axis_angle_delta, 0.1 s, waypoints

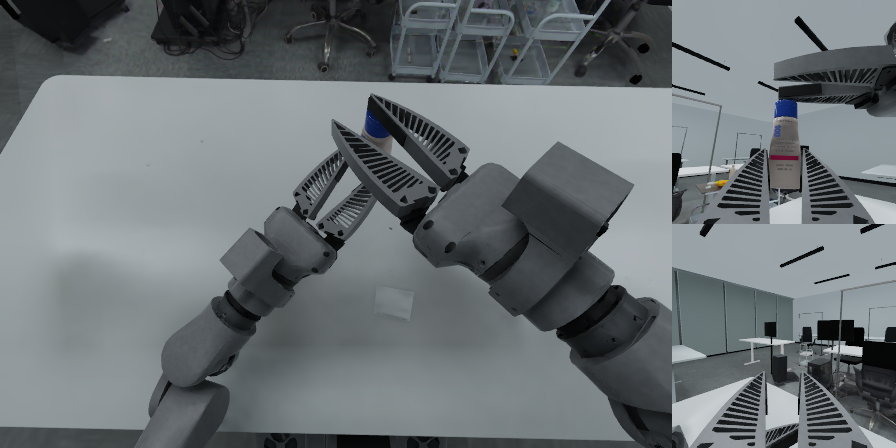R 570 24 342, 75 67 0, 67 -75 -1, 42. L 592 9 250, 66 -65 37, -71 -71 0, 43. Camera 338 52 589, 44 -1 -90, 0 -100 1

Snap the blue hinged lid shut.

right position: 0.0 0.0 -0.4; rotation: -0.81 0.05 -0.58 0.4; gripper: 4.3
left position: 0.0 0.0 0.0; rotation: 0.86 0.45 -0.26 0.7; gripper: 0.0
